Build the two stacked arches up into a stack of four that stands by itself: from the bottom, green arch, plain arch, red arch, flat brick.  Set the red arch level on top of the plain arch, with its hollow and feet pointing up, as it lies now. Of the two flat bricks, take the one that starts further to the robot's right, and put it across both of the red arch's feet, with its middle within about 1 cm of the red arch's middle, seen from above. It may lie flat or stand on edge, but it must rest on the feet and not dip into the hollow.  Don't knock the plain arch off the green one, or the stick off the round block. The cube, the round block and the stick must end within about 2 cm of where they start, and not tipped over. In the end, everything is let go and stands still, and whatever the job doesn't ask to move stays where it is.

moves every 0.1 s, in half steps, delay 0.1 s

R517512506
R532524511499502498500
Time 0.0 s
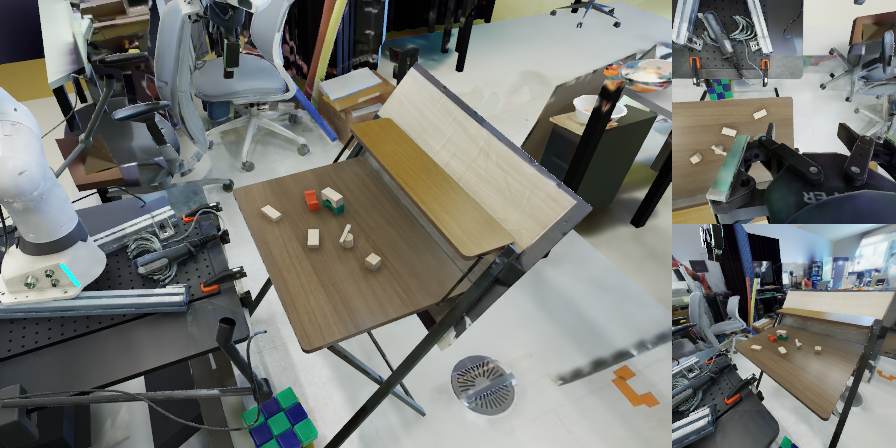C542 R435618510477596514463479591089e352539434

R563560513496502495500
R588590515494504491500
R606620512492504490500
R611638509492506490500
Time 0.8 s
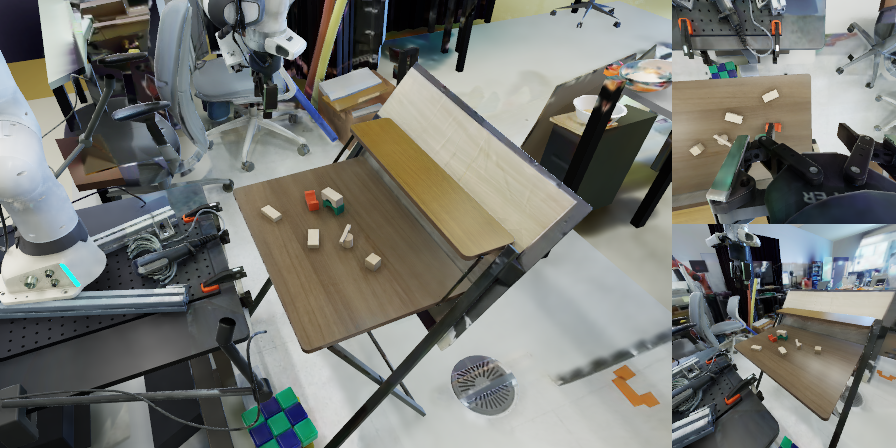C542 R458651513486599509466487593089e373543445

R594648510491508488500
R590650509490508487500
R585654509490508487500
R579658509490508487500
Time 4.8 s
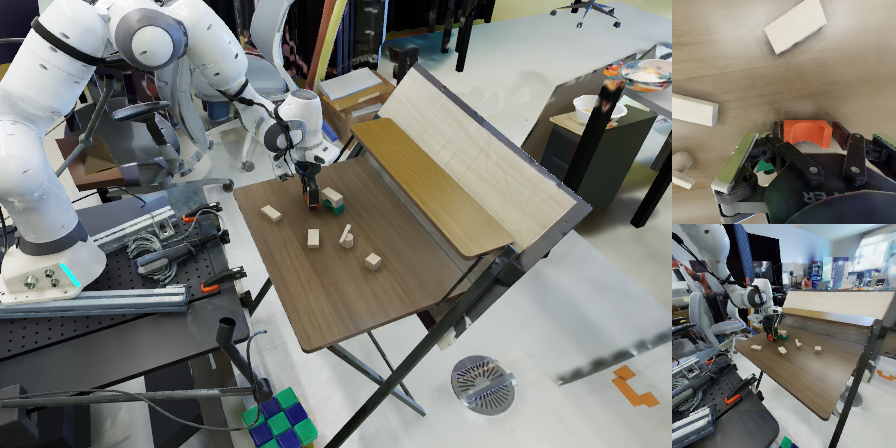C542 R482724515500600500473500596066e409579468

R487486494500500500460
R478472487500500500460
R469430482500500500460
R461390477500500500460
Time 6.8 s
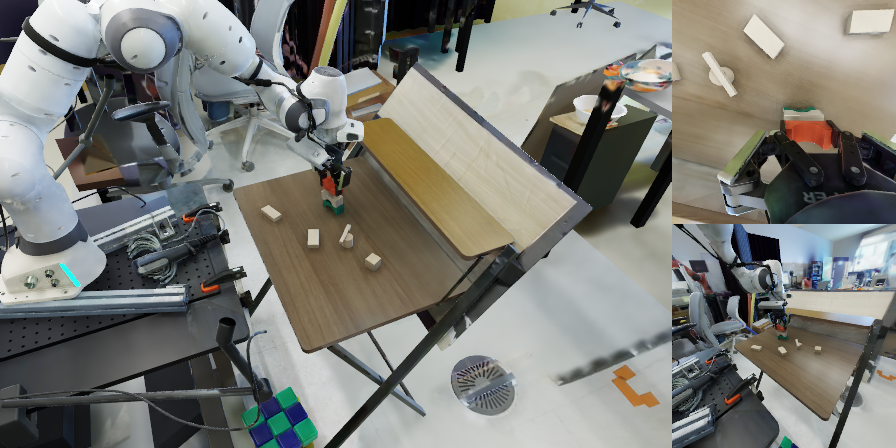C542 R498706509501600500431501572059e411575460

R495498498
R494498500
R494498502
R496498501
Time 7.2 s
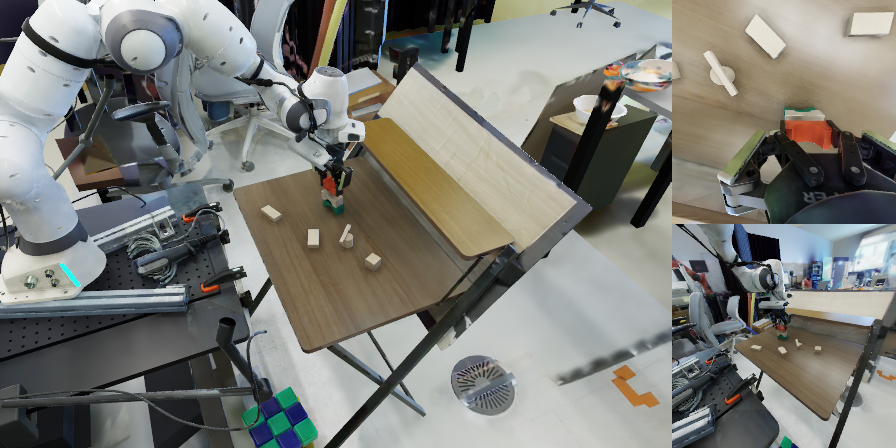C542 R498706509500600500430500572059e412575459

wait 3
R504504500
R507510501
R507516501500500500490
R506520500
R504522499
R501520497
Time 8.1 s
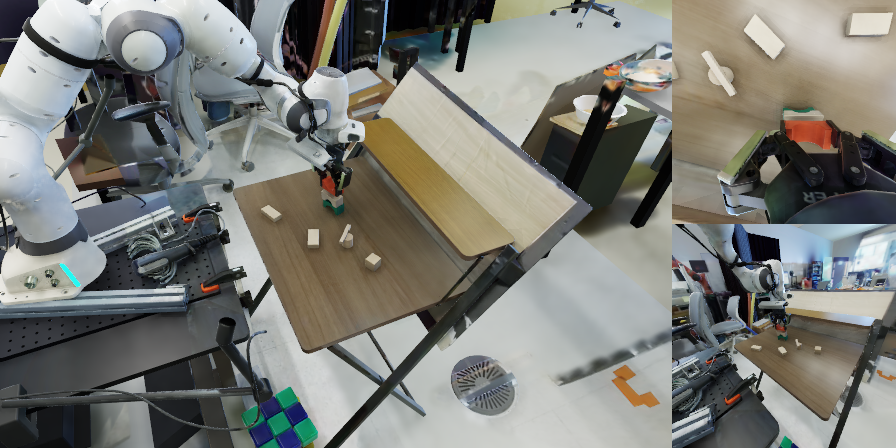C542 R497707509499600500430500572059e412575459

R504516499
R506512500
R506510500
R508508499
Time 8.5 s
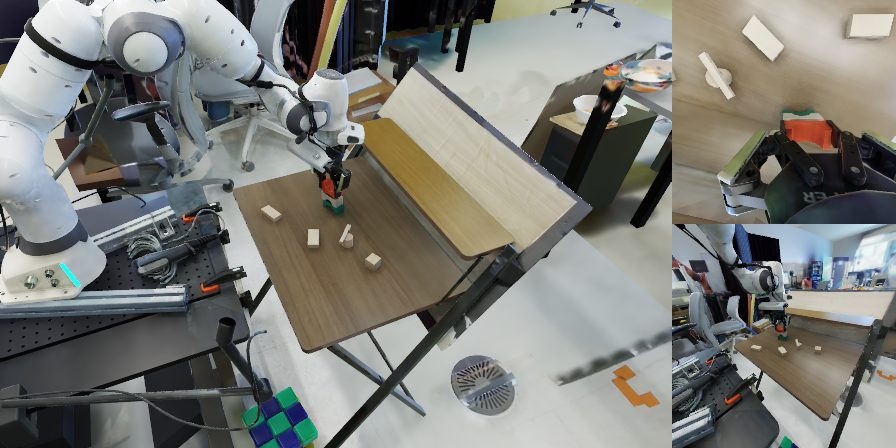C542 R497708508499600499430500572059e412576459

R508508499
R509508501
R507506501
R508506503
R506502504501498497524
R503500503499498498524
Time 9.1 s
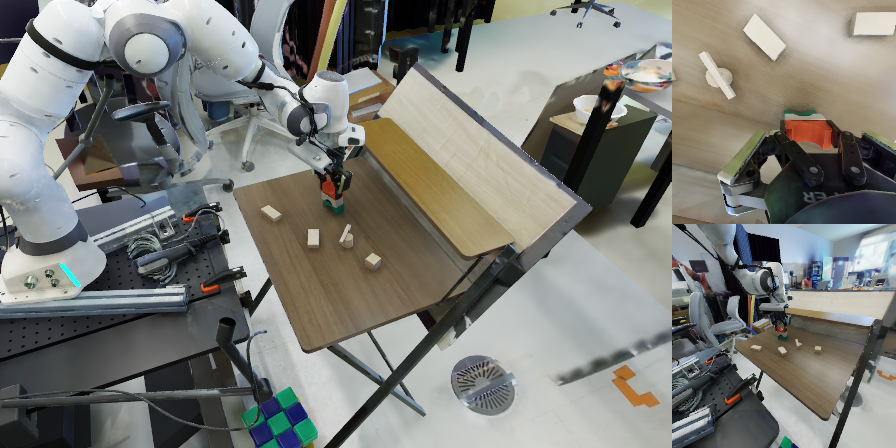C542 R498709508500600500430500572059e413577459

R494484500500500500524
R484470498500500500517
R474434484
R466400473500500500495
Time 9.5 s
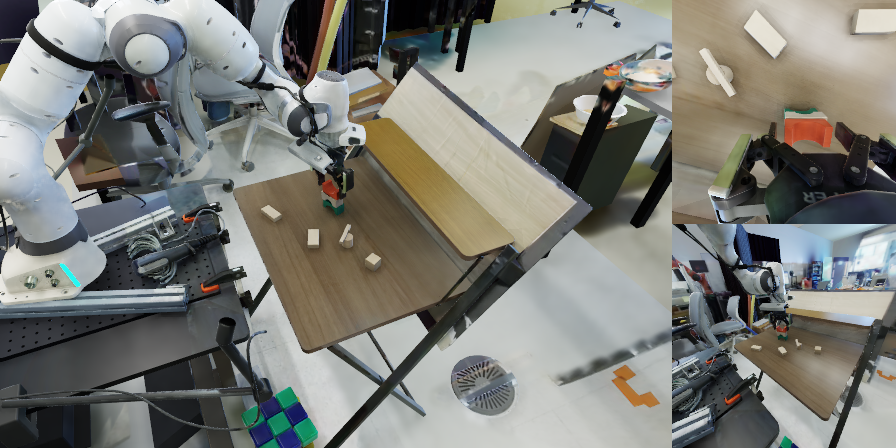C542 R499707509501600500430500572083e412575459

R459406441498484501489
R451422410497466503491
R443464385496446506490
R438500376496432506495
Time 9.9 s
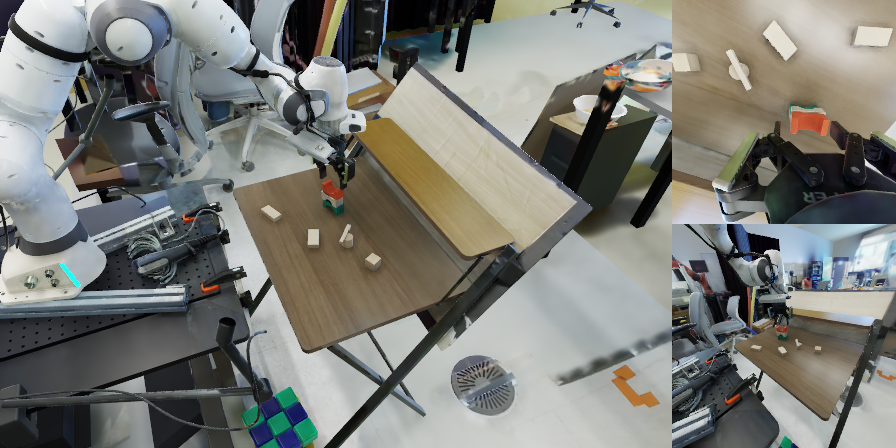C542 R499697501502600501421501561073e409569454

R436530381496422506489
R437546391497416503495
R440554410498418501490
R444554423500422500495
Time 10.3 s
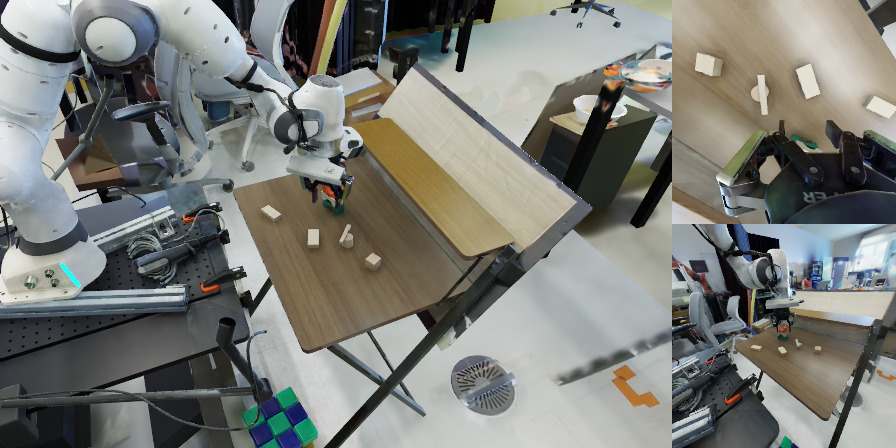C542 R493705482499600500402499522059e409566446

R448542445499440498495
R451532464499456498500
R461516483499472498500
R471504497500484500500
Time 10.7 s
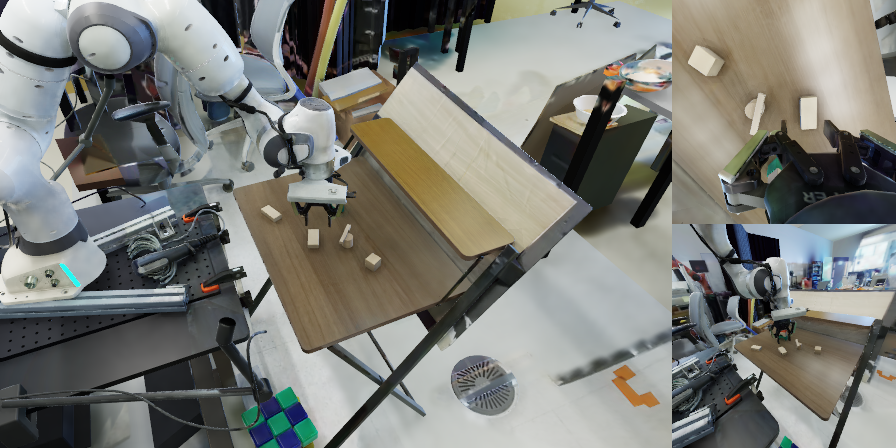C542 R488711476499600500400499501056e410566443

R479496502500490500500
R484494502499494498500
R485494500
R486494497
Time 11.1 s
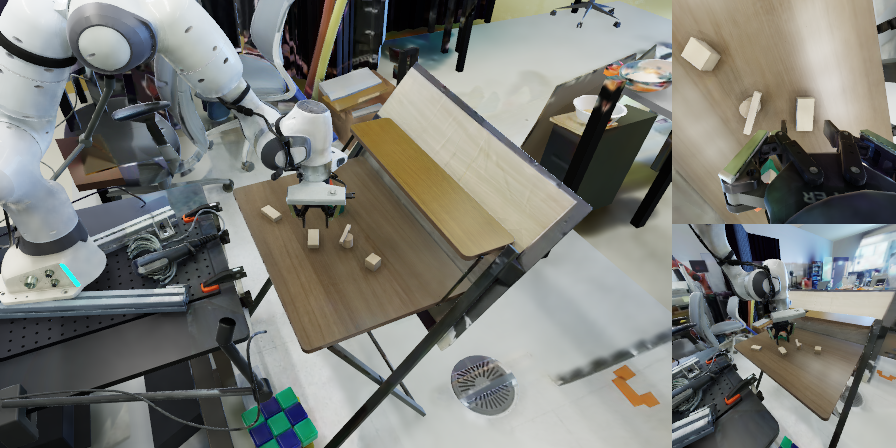C542 R487711477500600500400500498056e410566442

R486494497
R488492496
R491490495
R495490498
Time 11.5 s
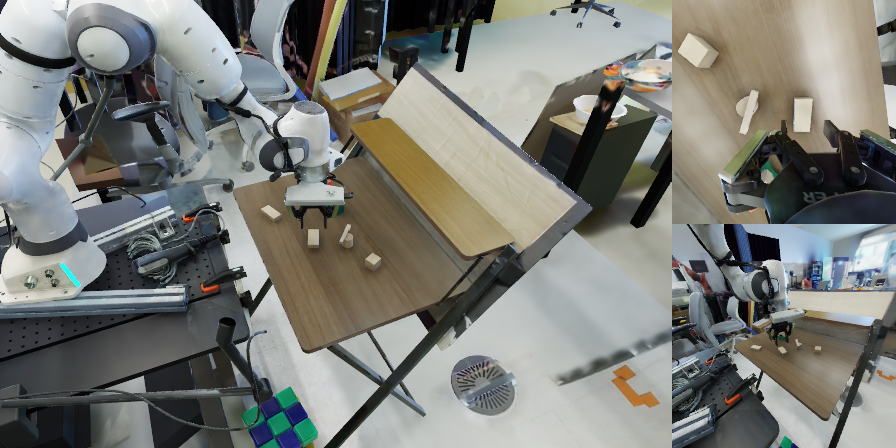C542 R486712476500600500400500496056e409566441

R497492499
R498496501
hold
hold
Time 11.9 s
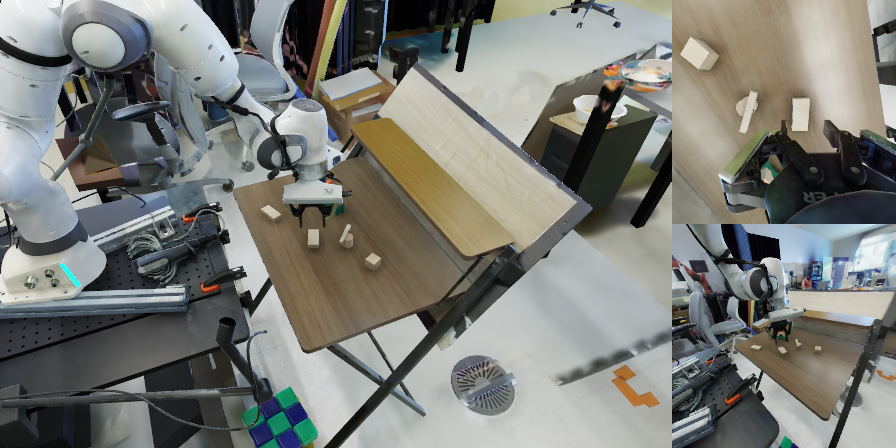C542 R486710476500600500400500497056e408565441

hold
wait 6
R510514503
R515528505
R515548505
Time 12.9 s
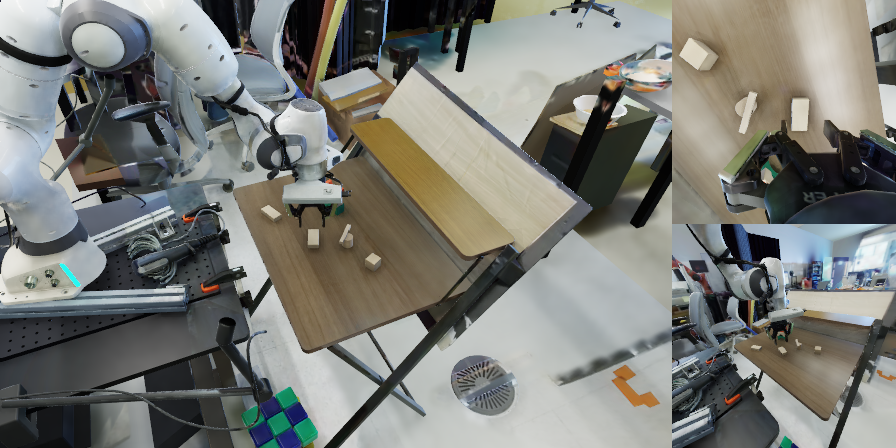C542 R485711476500600500400500497056e409566441

R517566506
R517570504
R516568502
R512552502
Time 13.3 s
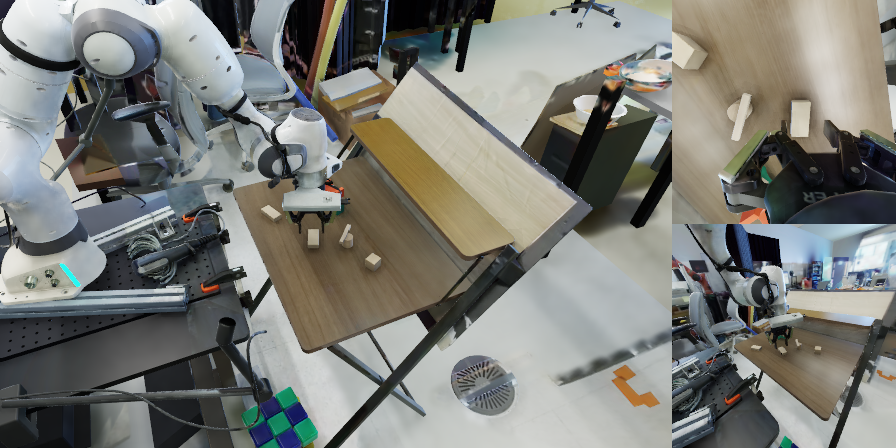C542 R485719476500600500400500497057e412569442

R509538501
R511522500
R513514499
R515508500
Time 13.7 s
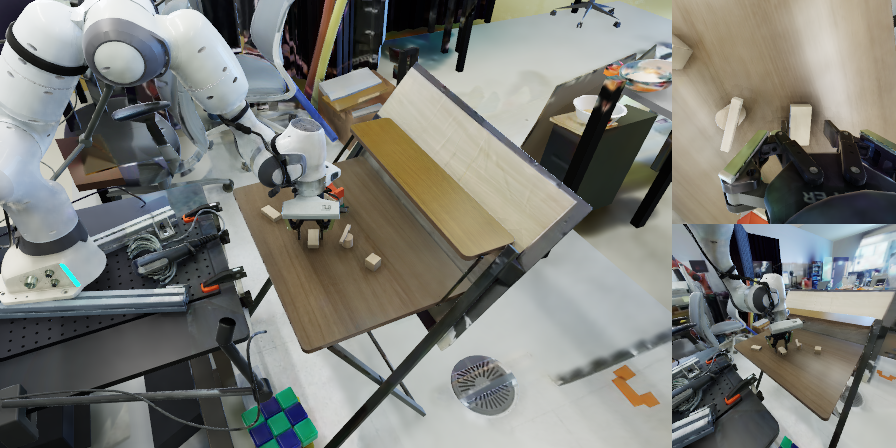C542 R484722476499600500400499497057e414571443

R515508500
R515508500
R515508500
R513508499500500500460
R509508501500500500460
R504506500500500500460
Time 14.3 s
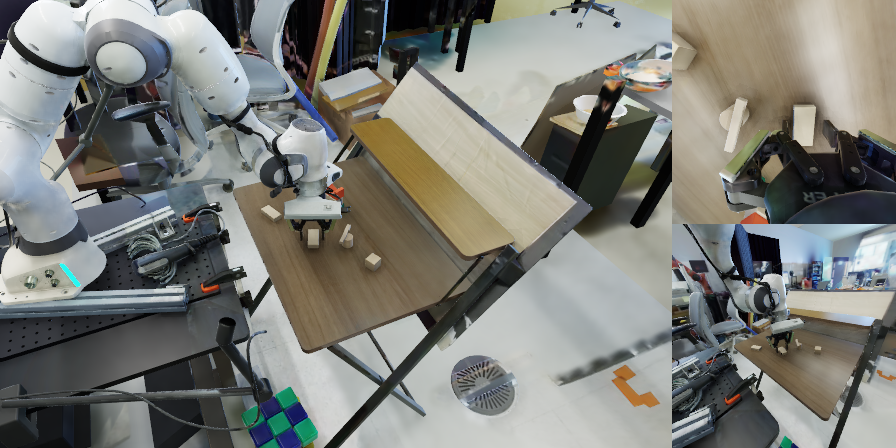C542 R486723476500600500400500497044e414572443

R502502499500500500460
R493480499500500500466
R486462497500500500471
R490412508500482500471
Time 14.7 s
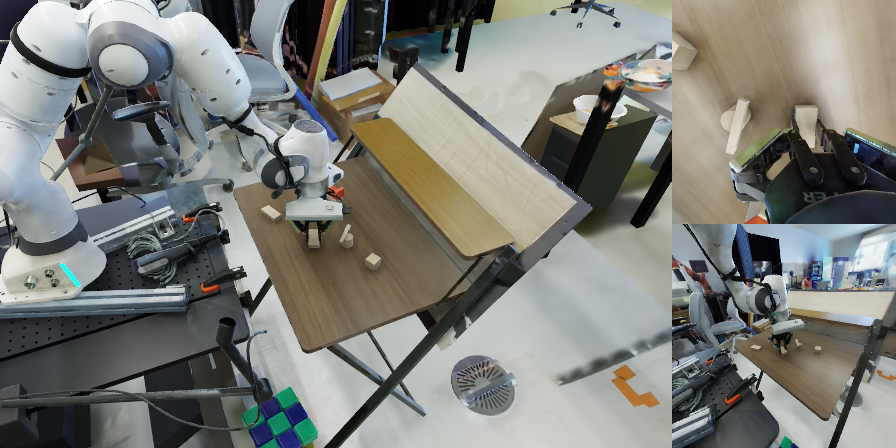C542 R487722477501600500400501497029e413571443

R492364518501464502471
R499334546499444503490
R506320564498430505490
R526352597498424505490
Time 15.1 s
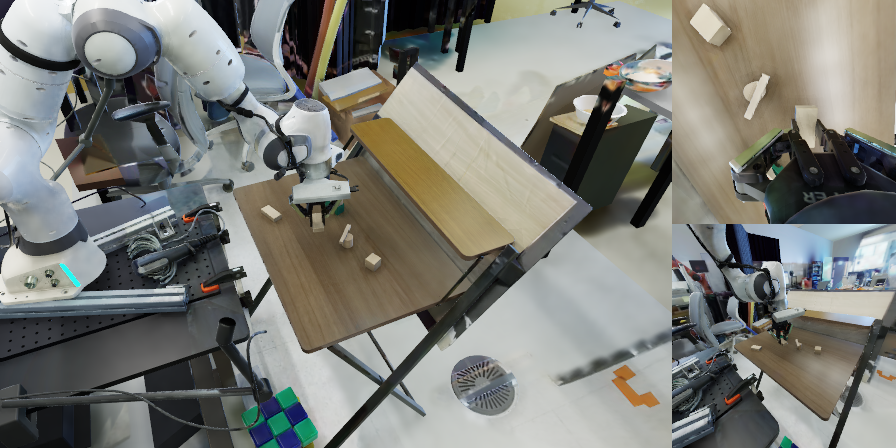C542 R490702486502600500404502472029e409566443

R543392625498420505490
R549458629498426505490
R553508623498434505490
R537542588499450507490
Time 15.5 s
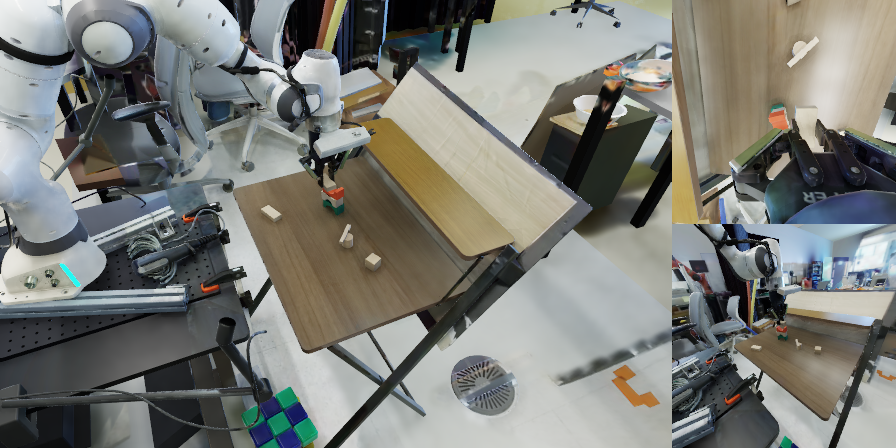C542 R497692505504600500419503441029e409567446

R522552556499462509490
R511538523499476509490
R506514504500486506490
R503496497500490506490
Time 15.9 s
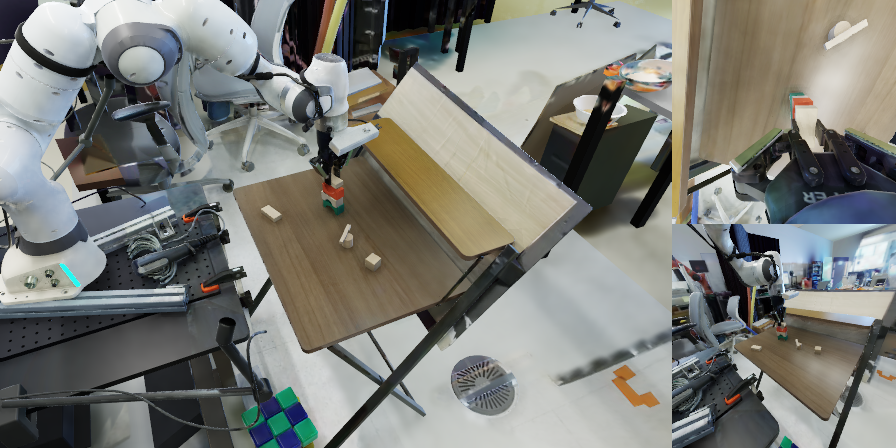C542 R499700510502600500426502433029e414574450

R499486496500492504490
R496484495500494504490
R491488495500494504490
R491490495500496504490
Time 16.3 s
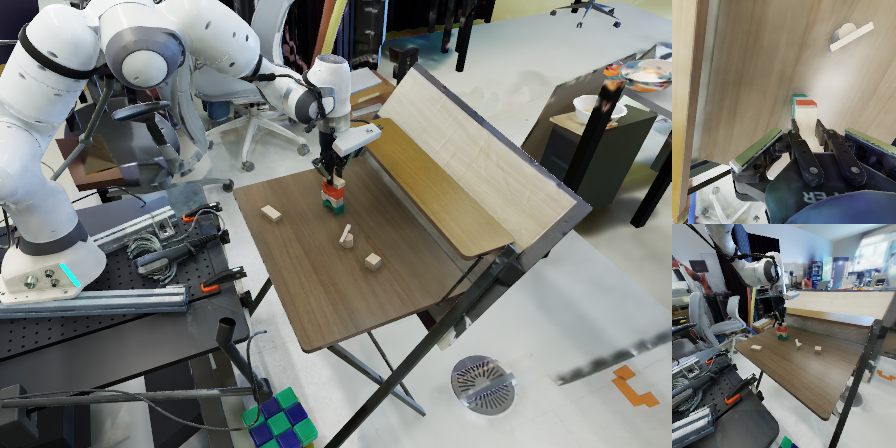C542 R500699510501600500427501431029e415575449

R492492497
R494494496
R497496497
R497496499
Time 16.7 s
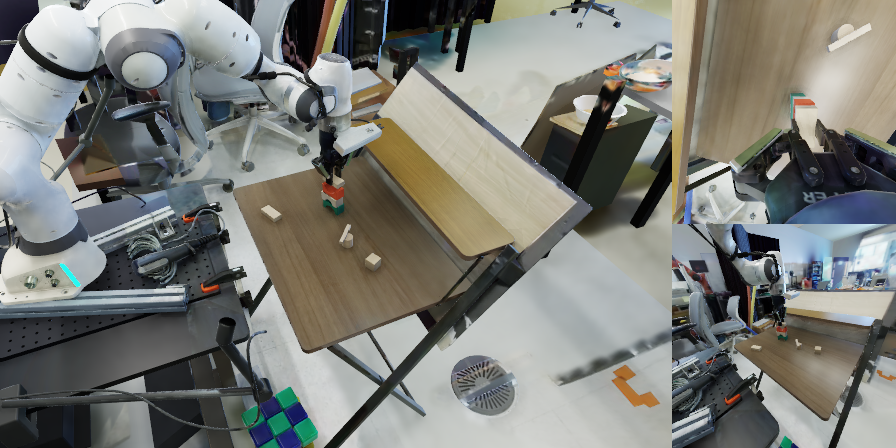C542 R500698510500600500428500431029e415575449

R497496499
R497496499
R497496499
R497498499
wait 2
R496500500
R496500500
R496500500
R501506502
R506514504
R505518502
R505524502
R503526501
R500526500
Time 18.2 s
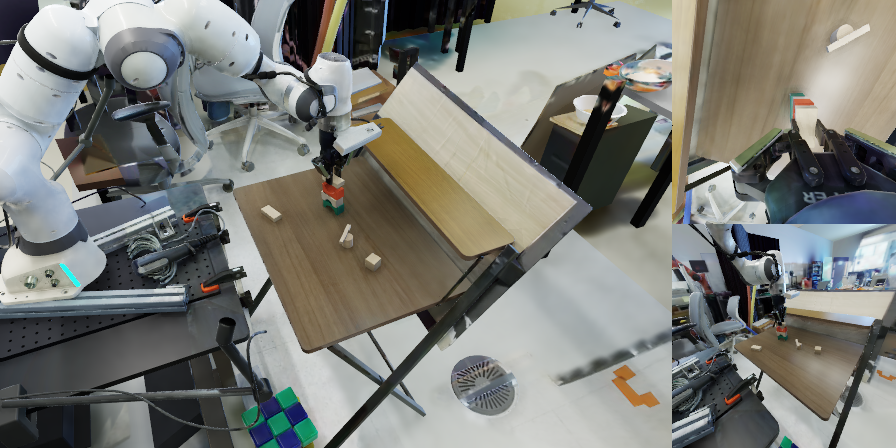C542 R499698509500600500428500431029e415574449

R503524501
R505520502
R510516503
R510516504
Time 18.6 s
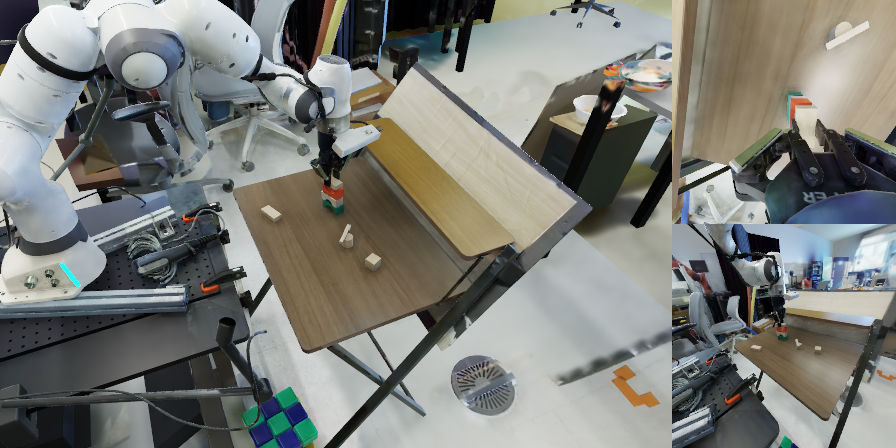C542 R498699509499600499428499431029e415575449

R510516504
R510516504
R510514504
R511512506
R512506508501502497524
R509502507501502497524
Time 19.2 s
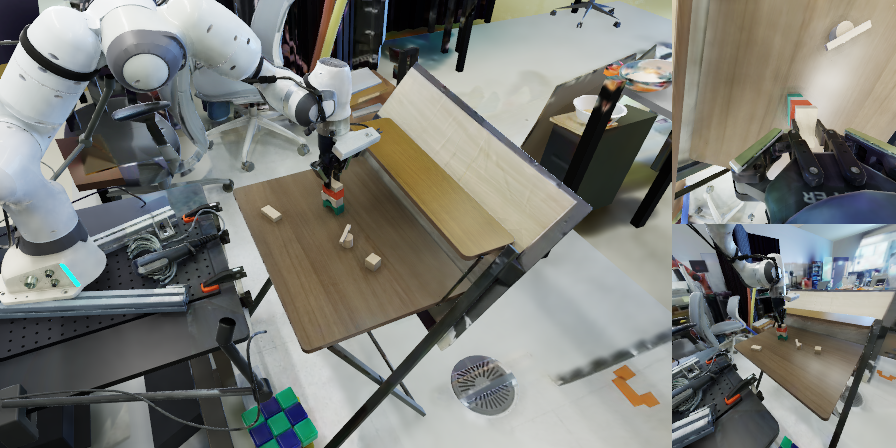C542 R499701509500600500428500431032e415575449

R501484502500502500524
R492466497500502500516
R484422491500502500525
R476378488500502500518
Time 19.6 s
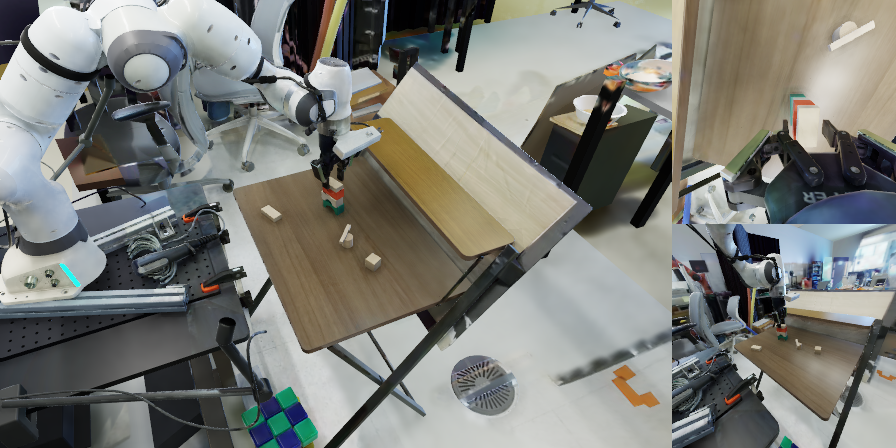C542 R500700510501600500428501431054e414574449

R451366481499502503534
R425372468498500505525
R419416463497500508516
R423460464497498508507
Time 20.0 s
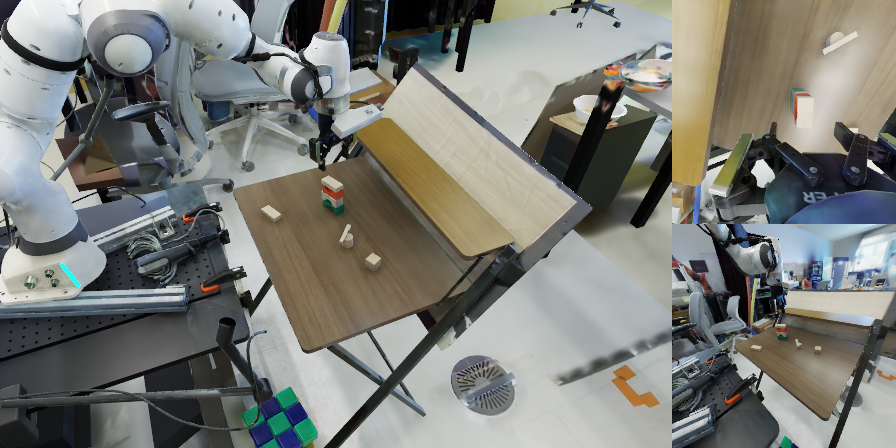C542 R497682509503600501427503432089e409566447

R438488469497498508500
R451498474499498507500
R463496482500498506500
R471490486
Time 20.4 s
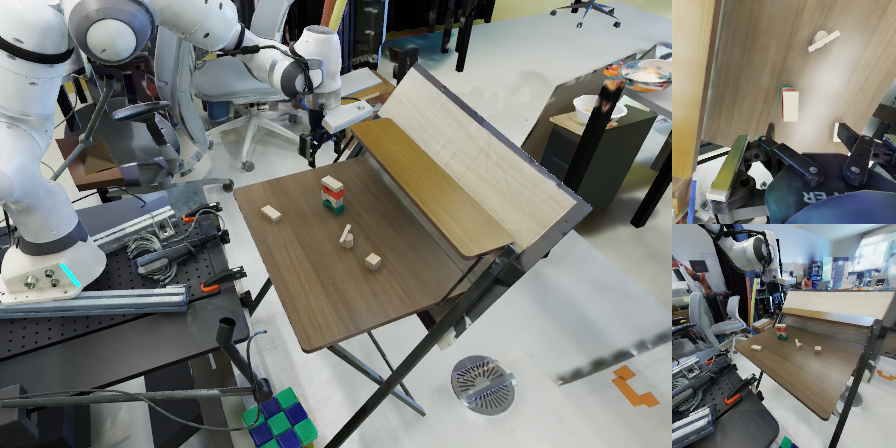C542 R494683507502600499427501431088e406563446

R474486489
R474486489
R478486489
R484490491
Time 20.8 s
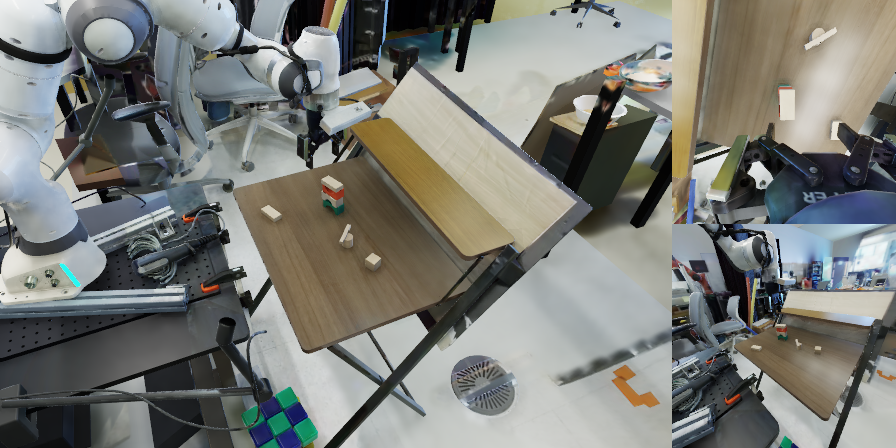C542 R491682506500600500427500431088e404562445

R490494496
R495498498
hold
R503502501
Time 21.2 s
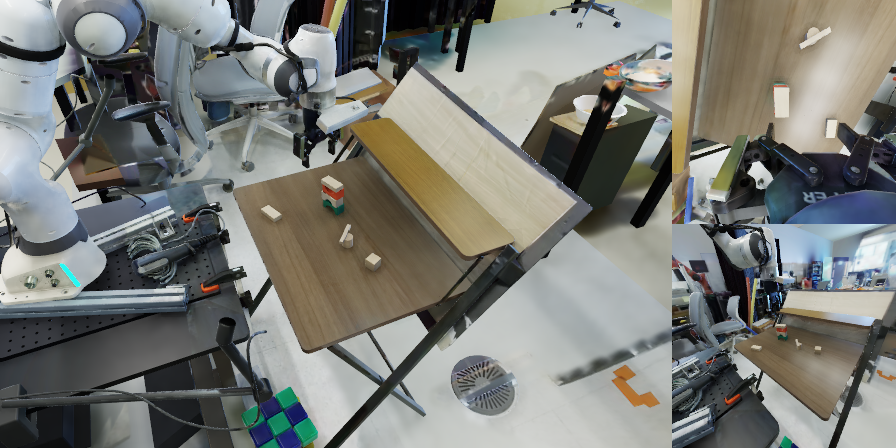C542 R490681506500600500428500431088e403560445

R505502502
R505502502
R505502502
R505502502
R505502502
R505502502
R505502502
R505502502
R503502503
R503502503
R503502503
R503502503
R503502503
R503504501
R501502502
hold
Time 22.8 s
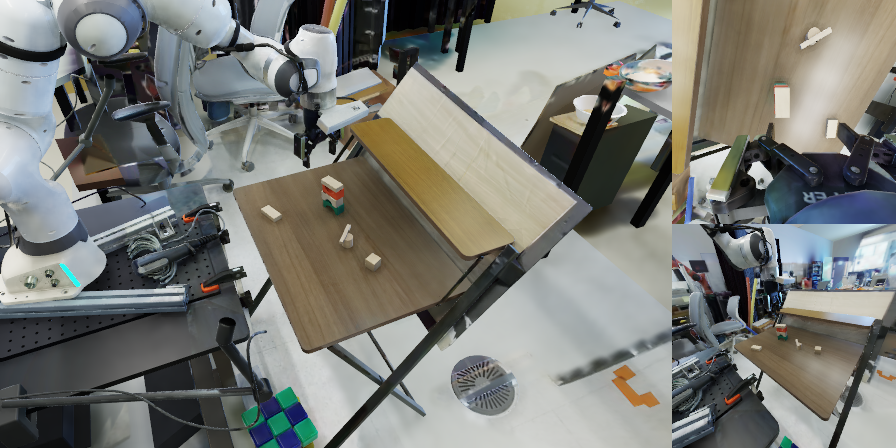C542 R490681506500600500428500431088e404561445

hold
hold
hold
hold
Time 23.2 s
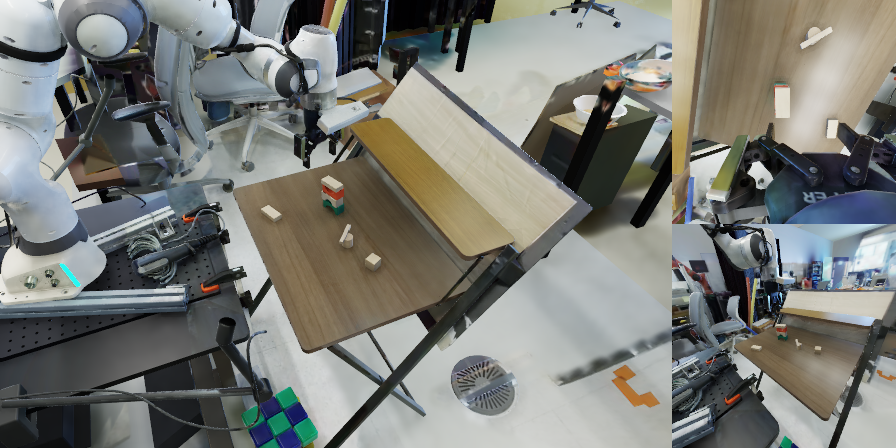C542 R490681506500600500428500431088e404561445

done
